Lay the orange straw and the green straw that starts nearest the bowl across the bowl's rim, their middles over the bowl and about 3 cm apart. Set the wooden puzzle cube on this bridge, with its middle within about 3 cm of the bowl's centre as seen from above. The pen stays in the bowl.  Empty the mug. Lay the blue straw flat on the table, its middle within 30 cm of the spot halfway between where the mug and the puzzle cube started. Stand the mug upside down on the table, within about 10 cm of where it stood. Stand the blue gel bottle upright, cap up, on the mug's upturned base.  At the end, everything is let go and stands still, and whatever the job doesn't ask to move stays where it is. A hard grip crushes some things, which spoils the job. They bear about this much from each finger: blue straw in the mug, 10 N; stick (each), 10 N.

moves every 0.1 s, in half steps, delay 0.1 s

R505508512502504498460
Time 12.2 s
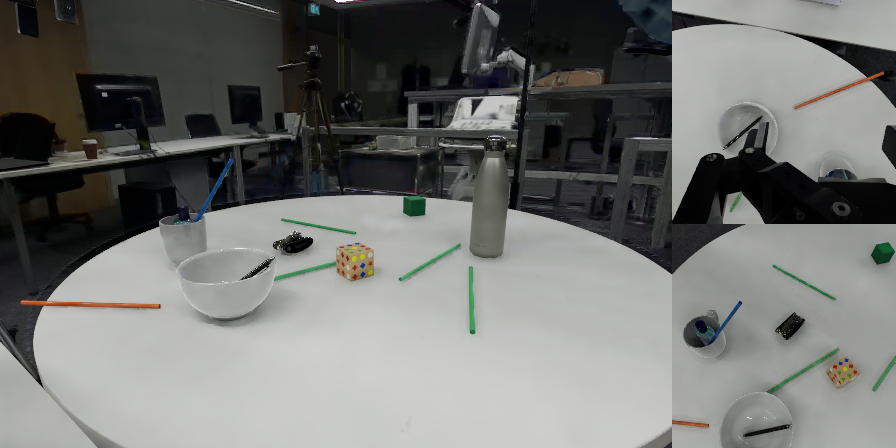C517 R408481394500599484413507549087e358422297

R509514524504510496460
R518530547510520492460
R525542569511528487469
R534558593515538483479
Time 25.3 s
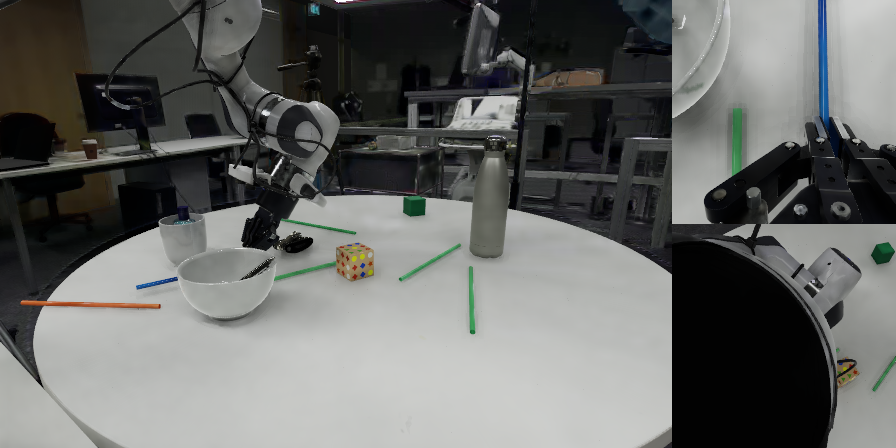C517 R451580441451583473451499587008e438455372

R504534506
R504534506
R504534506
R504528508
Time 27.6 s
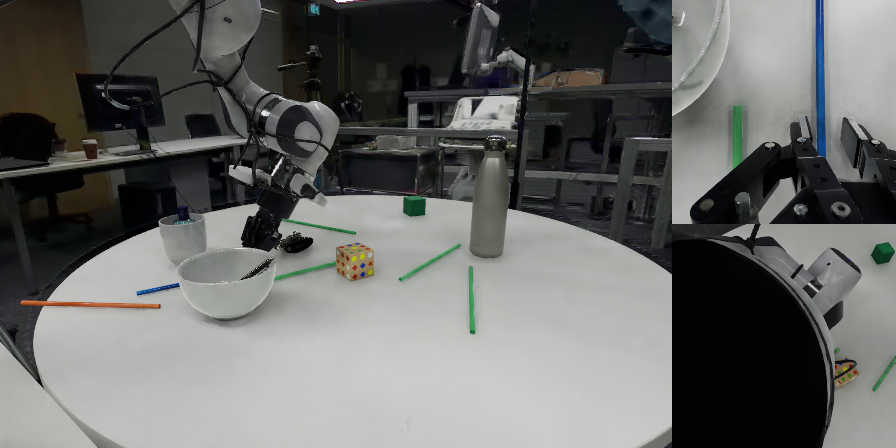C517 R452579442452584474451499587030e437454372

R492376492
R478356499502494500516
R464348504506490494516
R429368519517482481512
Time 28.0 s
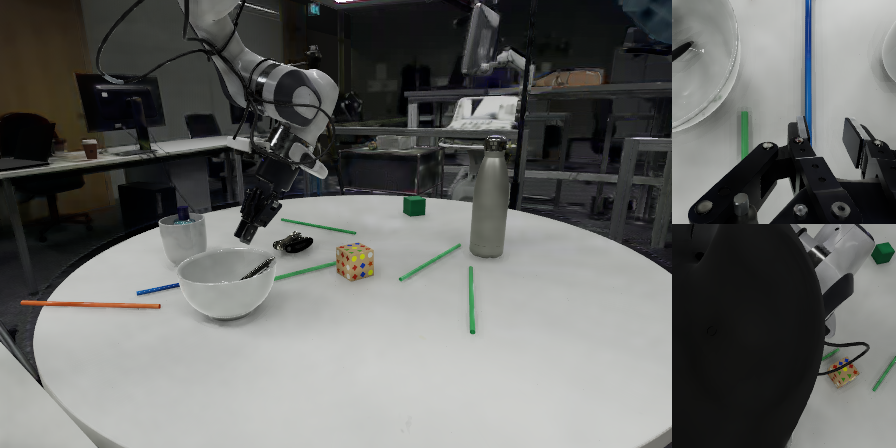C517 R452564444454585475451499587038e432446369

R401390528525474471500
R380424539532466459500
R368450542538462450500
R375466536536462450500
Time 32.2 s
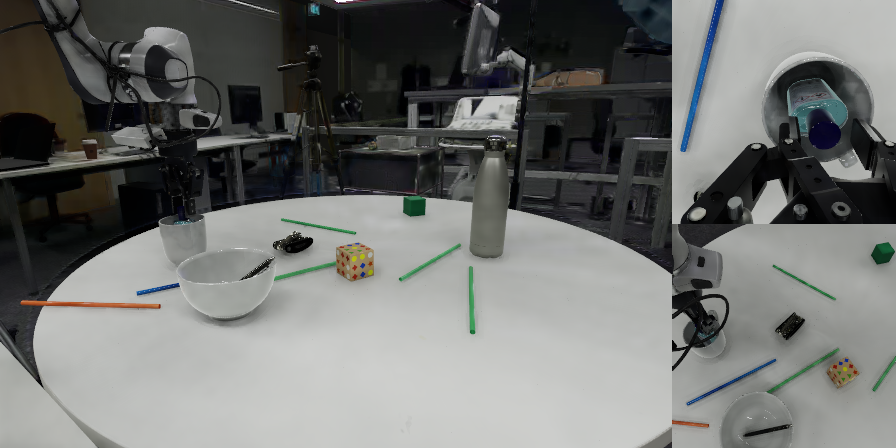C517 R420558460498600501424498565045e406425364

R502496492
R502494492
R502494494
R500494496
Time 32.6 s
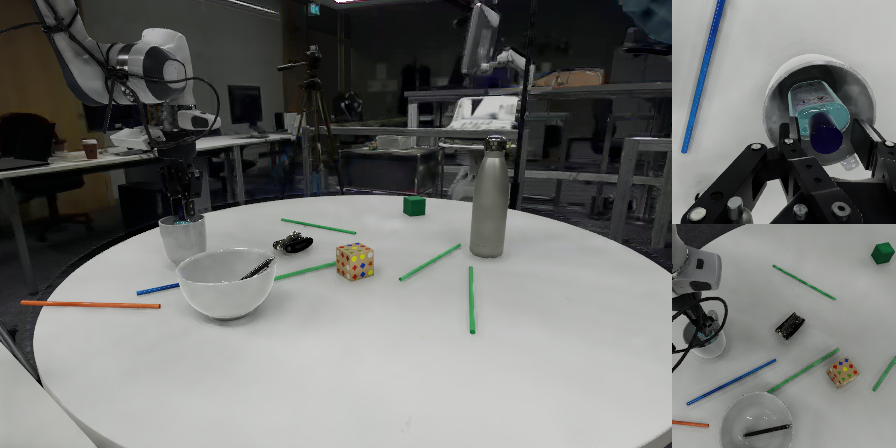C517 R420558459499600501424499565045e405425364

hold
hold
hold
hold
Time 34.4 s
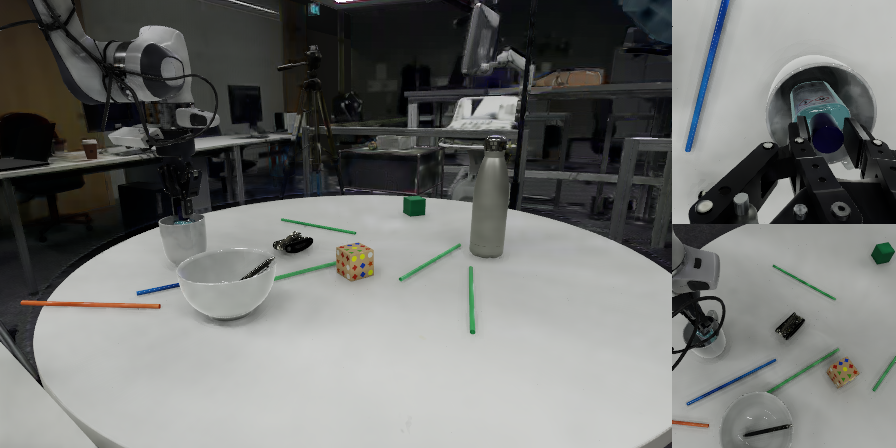C517 R420557459500600501424499565028e404424363

R500502502500500500477
R500502502500500500477
R500488502500500500477
R500474502
R500444502
R502414502
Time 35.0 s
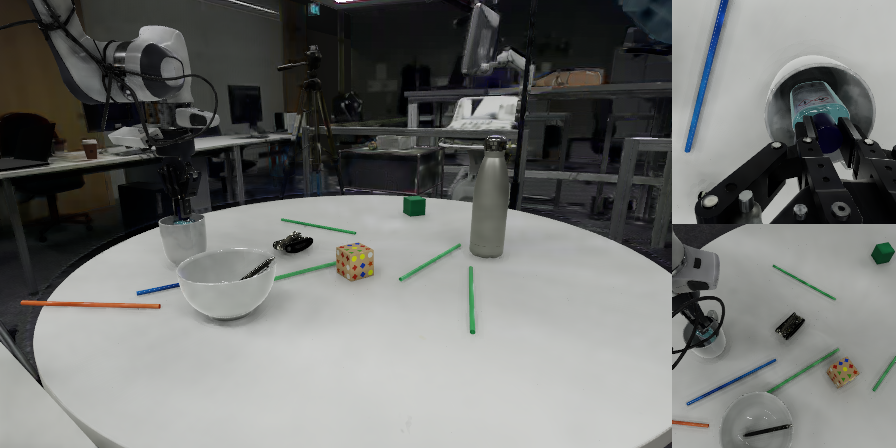C517 R420557459499600501425499566023e404424362

R502378498
R504352492
R512356489496492498490
R520368489496486498490
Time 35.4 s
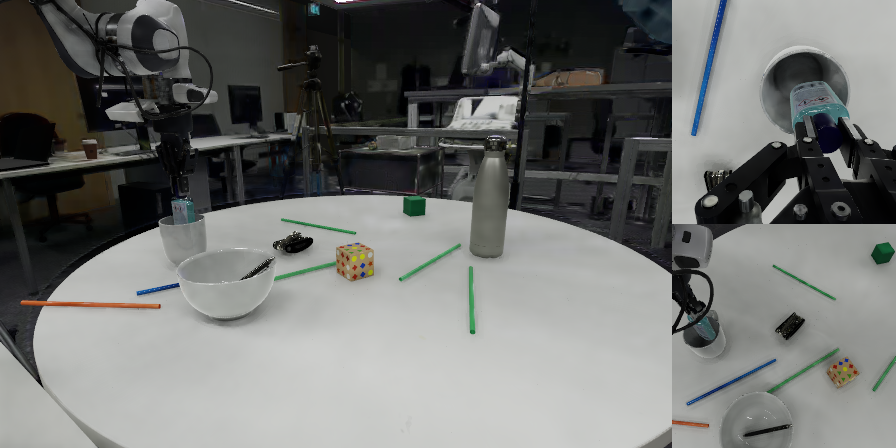C517 R419543461499600503426498567023e399420358

R546406498496470500490
R570438509496454500490
R603466523496438502490
R626482535494424504490
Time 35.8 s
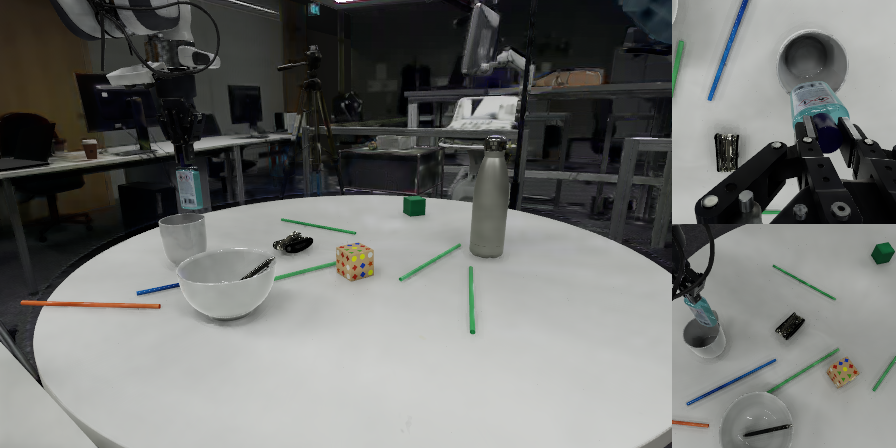C517 R425529462501600503417499556023e396418354

R630514540494424502490
R624540545494428502490
R592582538494444504490
R563610529494460504490
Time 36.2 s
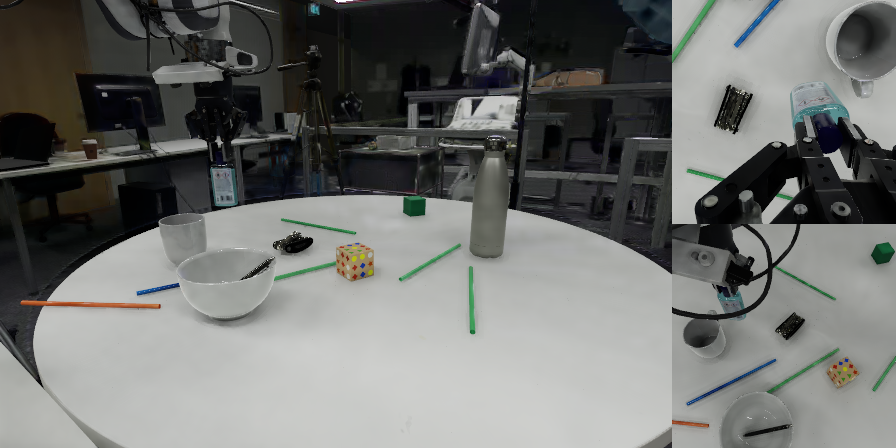C517 R440530466501600503404500528023e404421358

R537616522496474502490
R525612519500484500490
R517584517502490498490
R515560515502492498490
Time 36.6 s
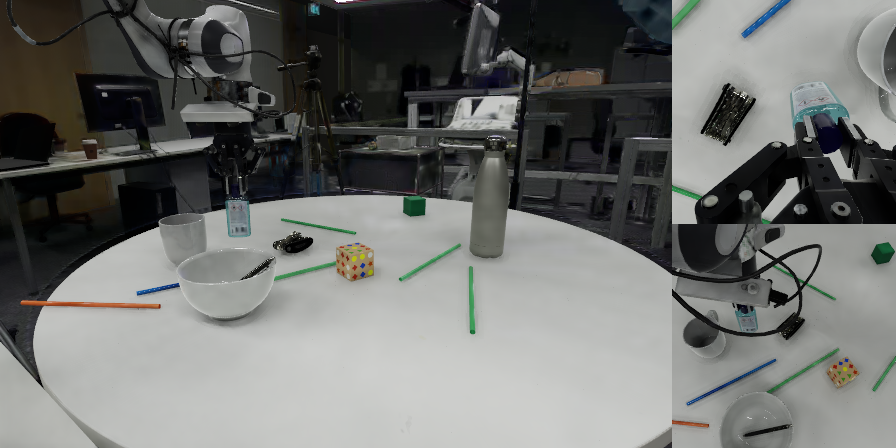C517 R446548468498600500401498515023e414430366

R515528511502494496490
R517508511502494496490
R516494509502496496490
R516490509502496496490
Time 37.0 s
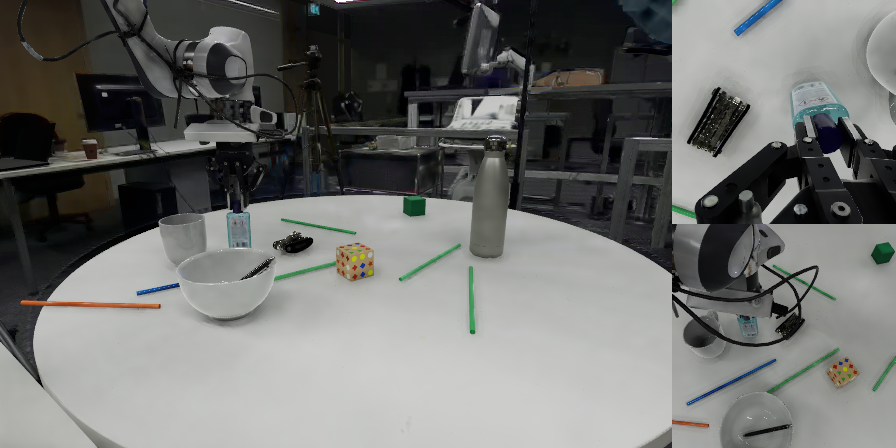C517 R446557468497600500401497513023e417433369

R516490509502496496490
R516490507502496496490
R514492505500496496490
R510496504
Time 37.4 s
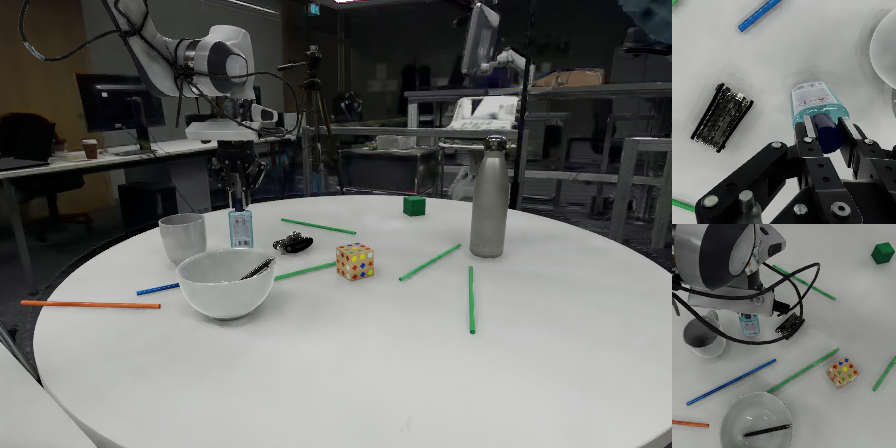C517 R447556469498600501401498513023e417433369

R504498502
hold
hold
hold
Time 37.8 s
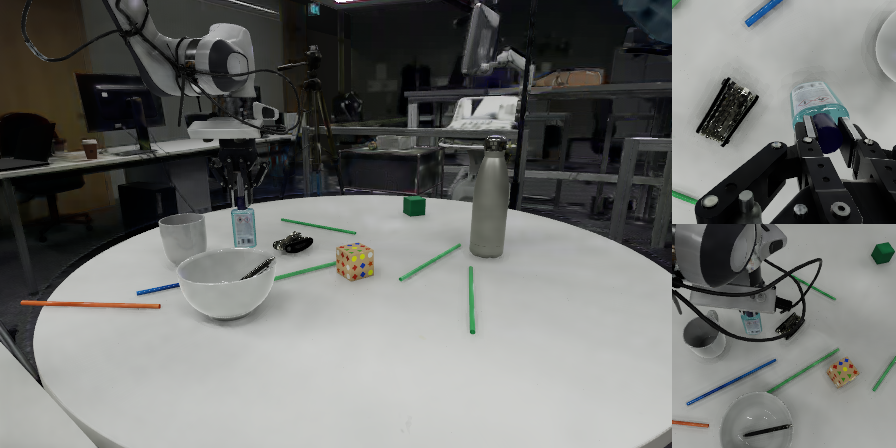C517 R448555470499600501401499512023e417433369

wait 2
R500508498
R500514498
R500516498
R500518498
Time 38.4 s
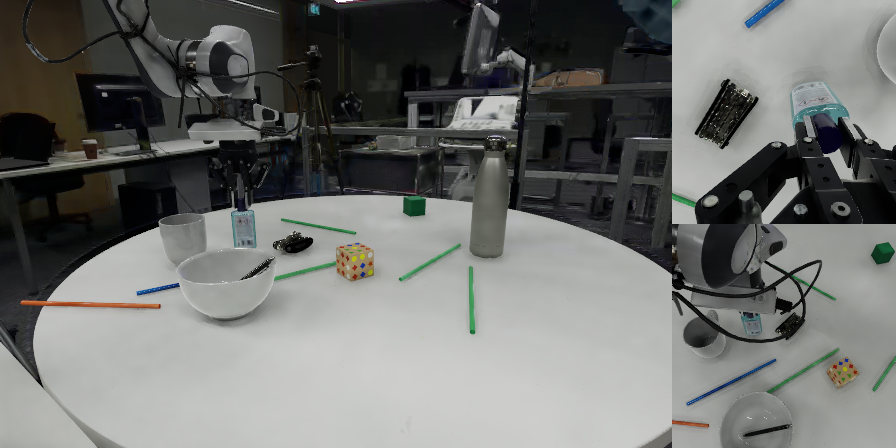C517 R448556470499600501401499511023e418434369

R500518500
R500516502
R500510506
R500506506
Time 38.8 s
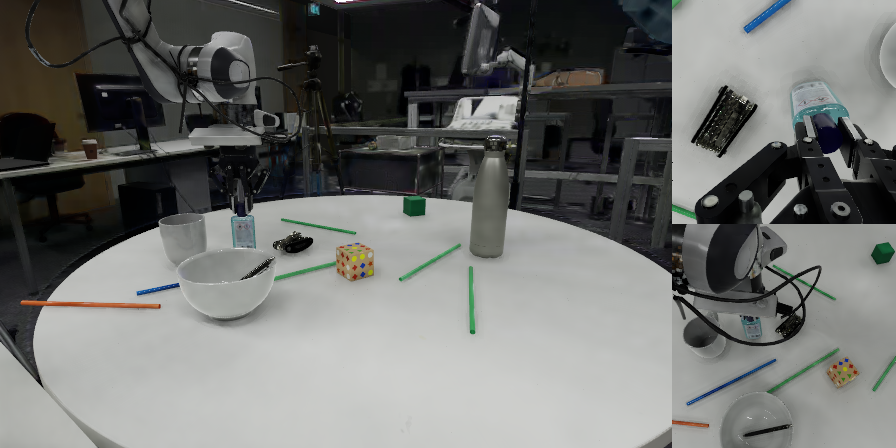C517 R448559469498600499401498511023e418435370

R500502508
R500504506
R500502506
R500502506
R500502506
R500502504
hold
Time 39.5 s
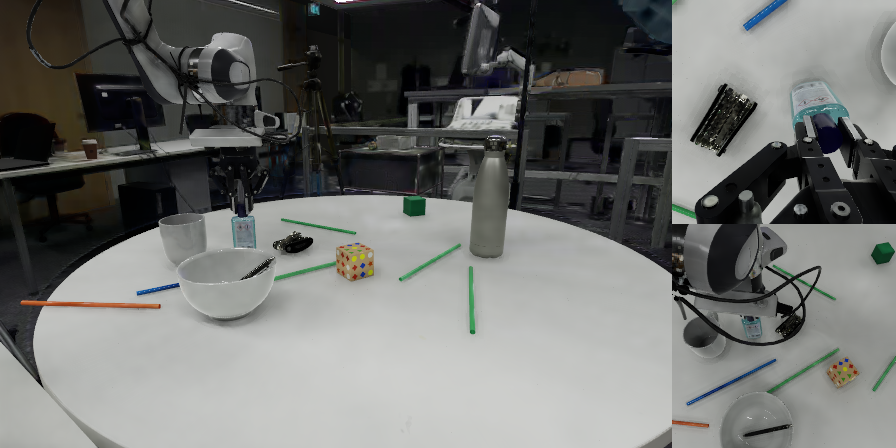C517 R448559469498600500401499511023e418435370

hold
R498502500502502500523
R498502498500502500523
R498502496500500500523
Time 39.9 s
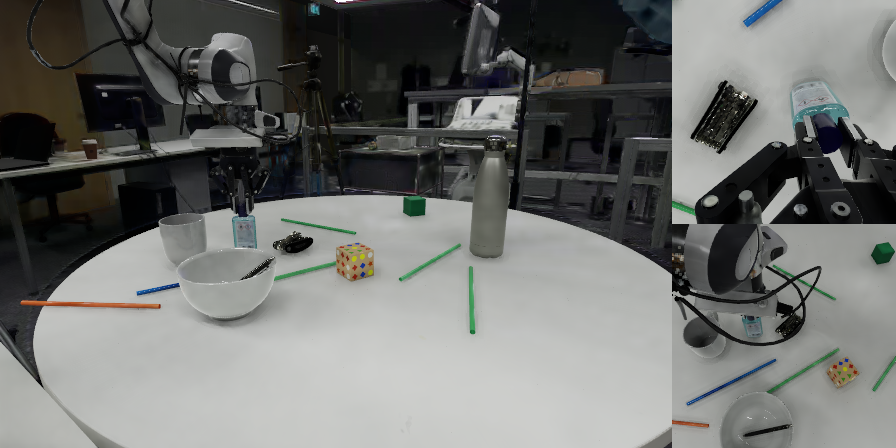C517 R448559470499600501401499511027e419435370

R498500496500500500515
R498500496500500500507
R498498496
R498500496
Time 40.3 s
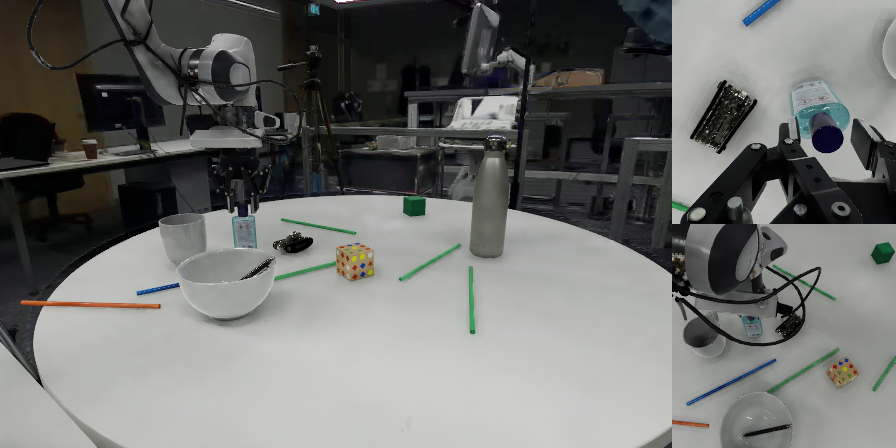C517 R448559470499600501401498511046e419435370

R498500496
R498498496
R500498496
hold
R500498498
R500496498
R500496498
R500496498
R500496498
R500496498
R500496498
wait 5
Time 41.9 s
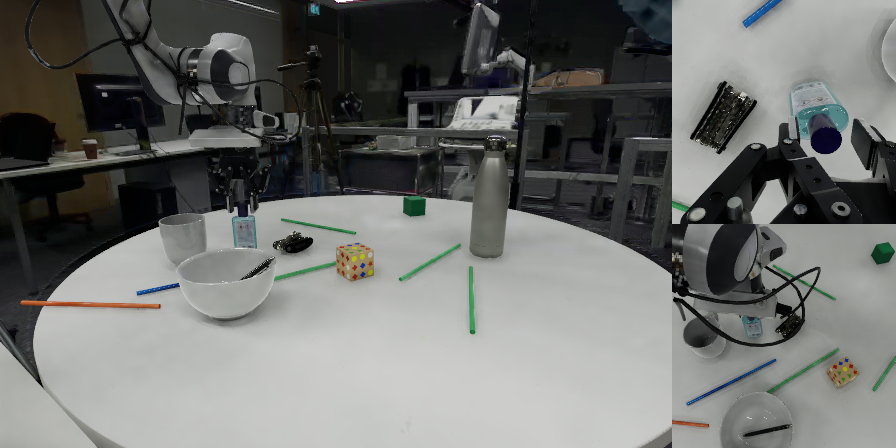C517 R448559470499600501401499511046e418435370

hold
R500488500
R500474500
R496452500498500500500
R490432500494500502500
R466442503480500505500
R442456511466500507500
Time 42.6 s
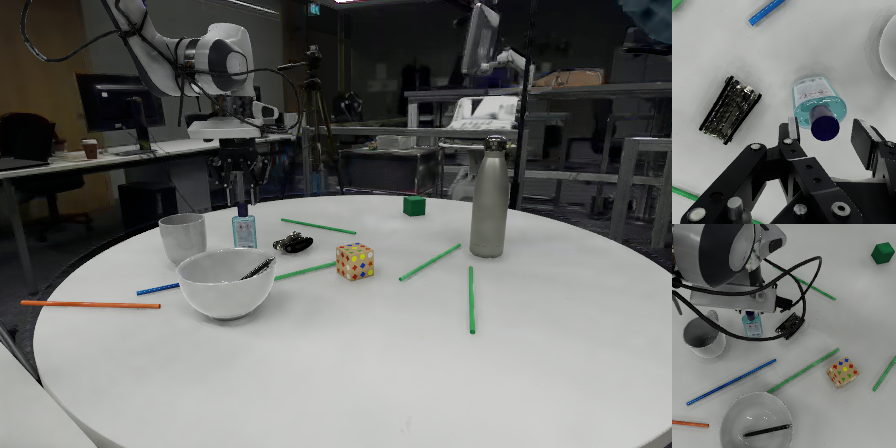C517 R448554470500600500401500511046e416433369

R411482528448502510500
R390506545436502511500
R388526559432500511500
R403540564432500511500
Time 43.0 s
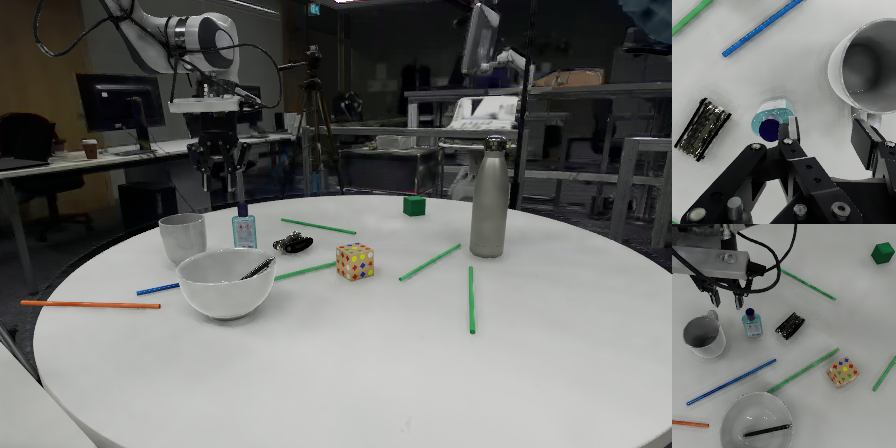C517 R437547468498598480401500511046e413435374

R430546557444502508500
R456544554456504508500
R486528547472506505500
R501516532484506505500
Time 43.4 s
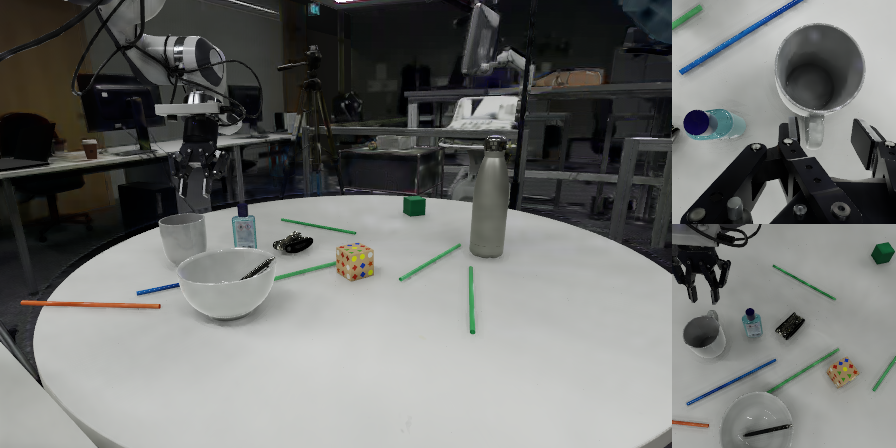C517 R421551474495587451400500510046e409456394

R507512522492504504500
R507506512494502502500
R502504508494500502500
R498506504494500502500
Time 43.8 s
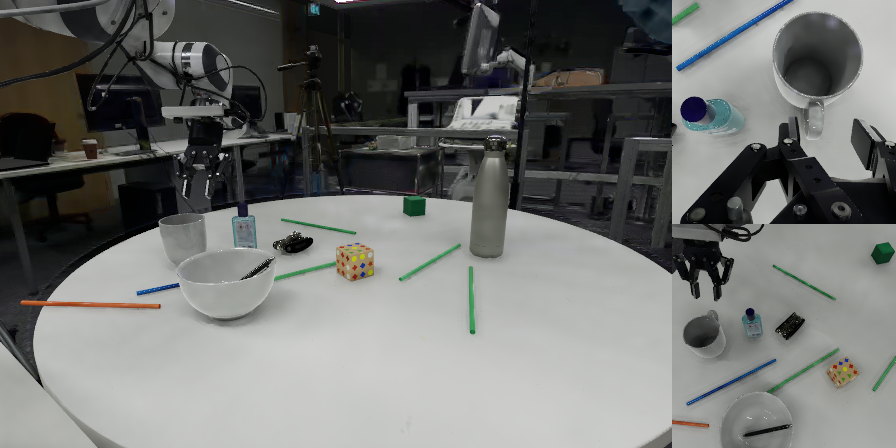C517 R421552477493585448401500512046e409464398

R498508508
R505504512
R509496512
R510488510
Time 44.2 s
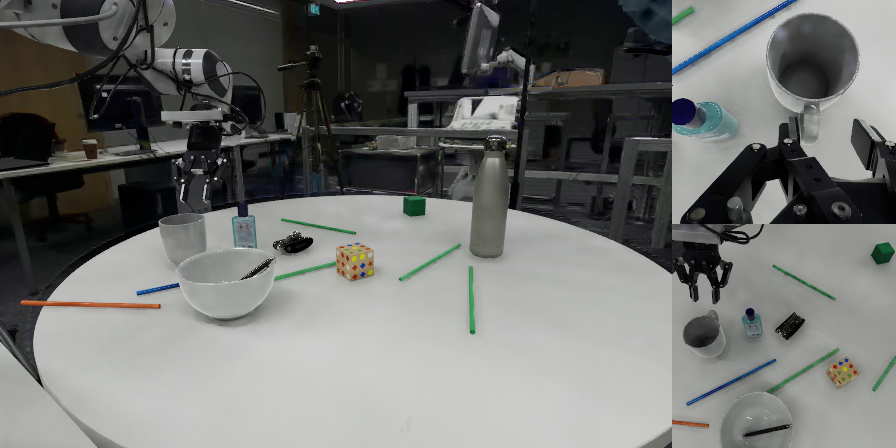C517 R420555476493583445401499512046e408469400

R508486506
R504490502
R502496498
hold
